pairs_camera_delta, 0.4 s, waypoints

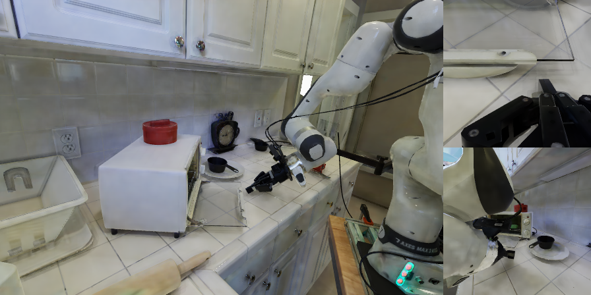R 108 165 839, -85 50 16, 0 -30 95, 0. Camera 435, 6 -95 -31

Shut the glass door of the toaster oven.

position x=-5 y=-1 z=+13 rotation rx=+0.3 ry=+0.3 rz=+0.3 grip=+1
